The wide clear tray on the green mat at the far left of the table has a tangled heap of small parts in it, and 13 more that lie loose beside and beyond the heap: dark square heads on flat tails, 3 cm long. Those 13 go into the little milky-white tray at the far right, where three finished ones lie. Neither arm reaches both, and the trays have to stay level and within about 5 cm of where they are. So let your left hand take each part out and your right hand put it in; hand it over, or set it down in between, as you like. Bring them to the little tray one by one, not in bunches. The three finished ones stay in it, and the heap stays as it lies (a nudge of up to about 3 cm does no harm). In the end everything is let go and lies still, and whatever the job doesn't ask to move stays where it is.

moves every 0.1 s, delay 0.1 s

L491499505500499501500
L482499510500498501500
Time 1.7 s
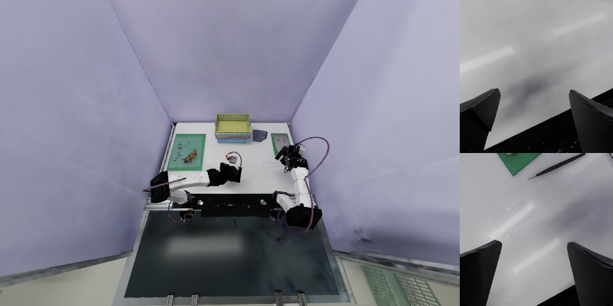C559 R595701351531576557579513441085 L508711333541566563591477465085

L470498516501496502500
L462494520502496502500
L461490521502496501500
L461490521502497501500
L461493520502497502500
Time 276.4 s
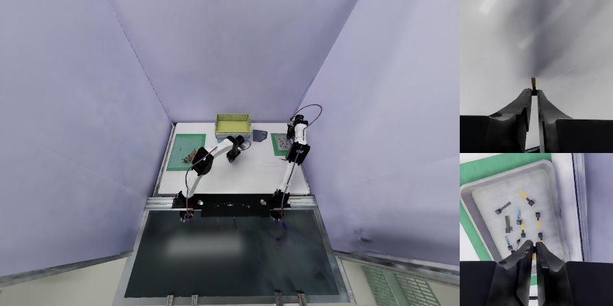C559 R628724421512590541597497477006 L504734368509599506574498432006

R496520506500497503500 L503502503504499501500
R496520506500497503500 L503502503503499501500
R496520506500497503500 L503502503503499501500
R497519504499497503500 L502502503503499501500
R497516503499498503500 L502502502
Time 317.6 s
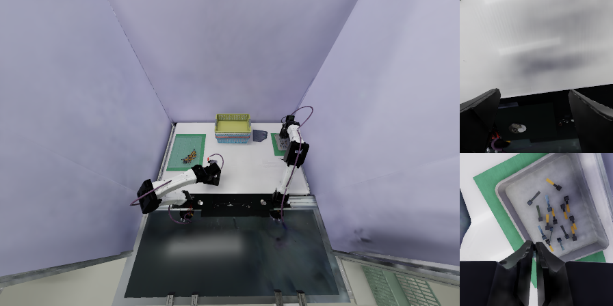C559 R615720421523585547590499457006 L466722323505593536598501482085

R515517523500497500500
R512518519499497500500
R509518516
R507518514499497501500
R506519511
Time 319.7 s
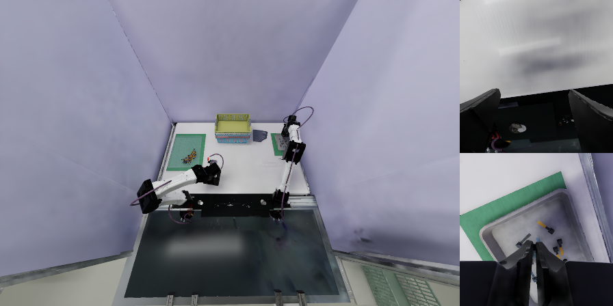C559 R623730432522585548591500459006 L466722323505593536598501482085

R501497500
R500498499
R500498499
R500498499
R500498499
R500498499
R500498499
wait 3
R500505501
R500512502
R500515502
R500518501
R500521499
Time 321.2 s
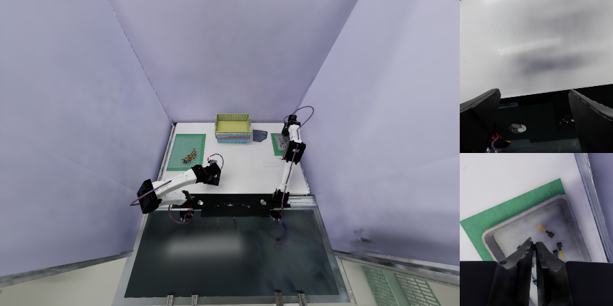C559 R624729433522583550591500459006 L466722323505593536598501482085

R499521498
R499517498
R499516498
R499515497498500500511
R499512498499500500511
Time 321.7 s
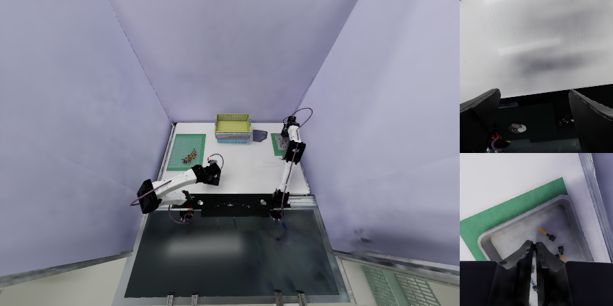C559 R624733433522584550591500459006 L466722323505593536598501482085

R499511498499500500509
R499511497
R499509497
R499507498
R499494499
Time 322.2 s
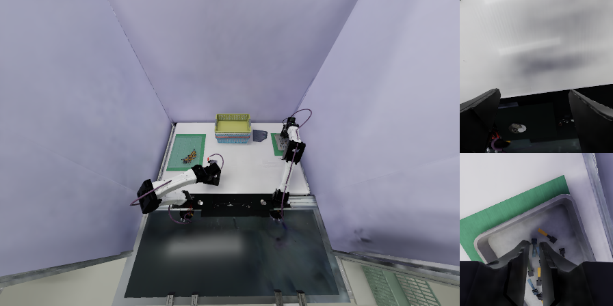C559 R624735433522584549591500459016 L466722323505593536598501482085

R500481501
R500465499501498500516
R499452497502497500516
R498457483502495499526
R497465469501493499516
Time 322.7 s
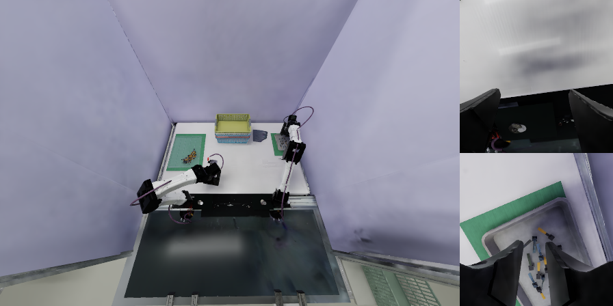C559 R624729434522583551592500461033 L466722323505593536598501482085

R497468462502491499518
R499463472508491498508
R501466483511491497509
R501475486509492498500
R500482490508493498506
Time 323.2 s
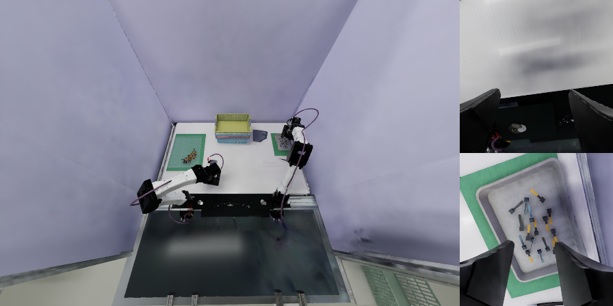C559 R623722419518583552595500468055 L466722323505593536598501482085

R498485492507493499500
R497486492506494499500
R498483494506495499500
R500482495506495499500
R500483496506496499500
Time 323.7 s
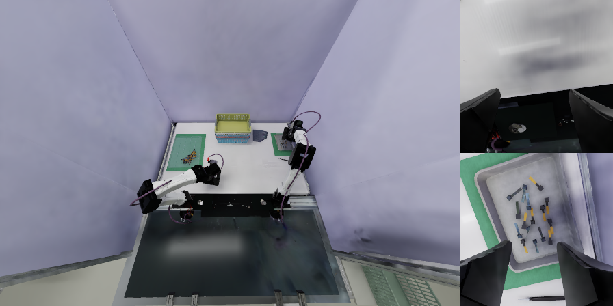C559 R622721414515582556596500474059 L466722323505593536598501482085

R499485495505496499500
R498486494504496499500
R498486494504496499505
R498486494504496499505
R499487496504497499500
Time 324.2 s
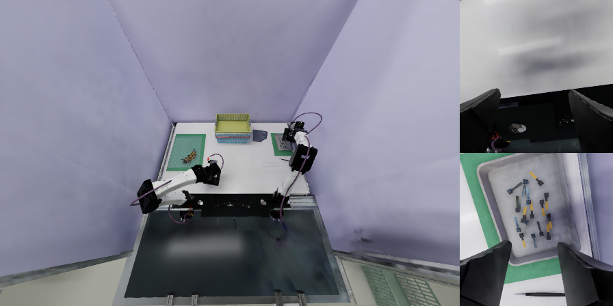C559 R622720411514580558597500477062 L466722323505593536598501482085

R499487499504498500500
R499488501504498500500
R499490501503499500500
R499490501
R499490501
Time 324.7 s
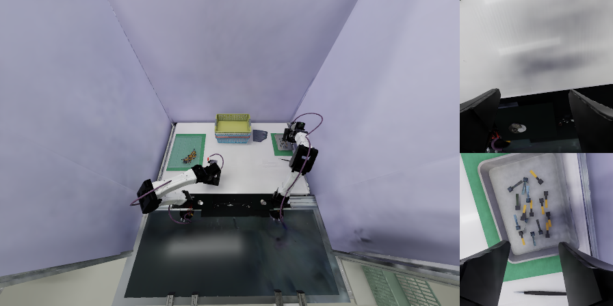C559 R622719410513579559598500478063 L466722323505593536598501482085

R499490501
R499492500
R500496500
hold
R500503500
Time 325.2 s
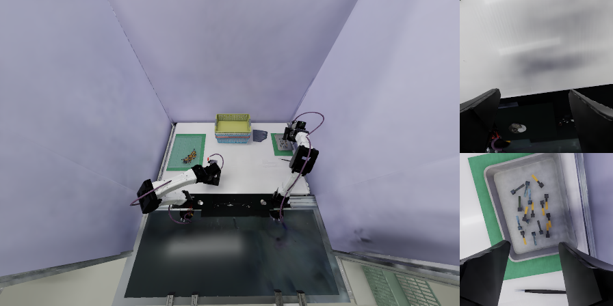C559 R622716411513578561598500479063 L466722323505593536598501482085

R500503500
R500503500
R500503500
R500503500
R500503500
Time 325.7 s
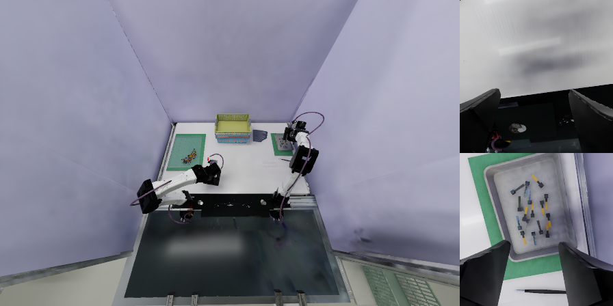C559 R622716411513578562598500479063 L466722323505593536598501482085

R500503500
R500503500
R500503500
R500503500
R500503500
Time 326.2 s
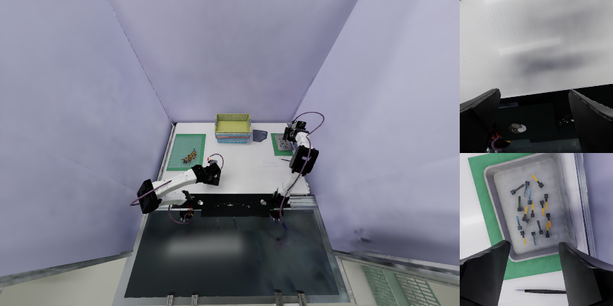C559 R622716411513578562598500479063 L466722323505593536598501482085

R500503500
R500502500
R500502500
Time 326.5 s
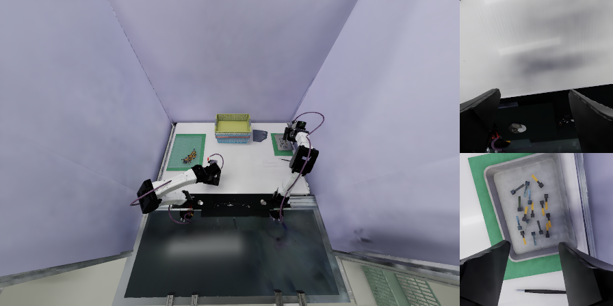C559 R622716411513578562598500479063 L466722323505593536598501482085

R500502500
R500502500
R500502500
R500502500
R500502500
done
